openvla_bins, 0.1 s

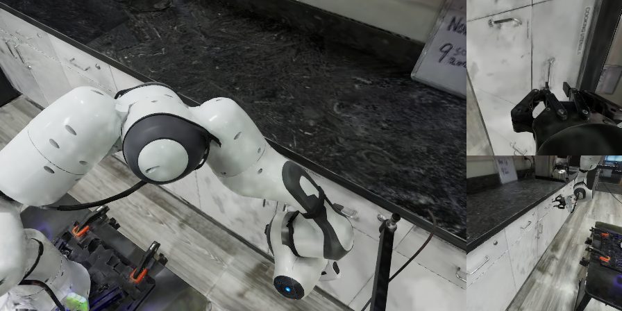R 295 168 1006, 52 -31 79, 21 -86 -47, 40. Camera 790, 0 -63 -77

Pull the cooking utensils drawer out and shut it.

129 128 130 128 128 128 118
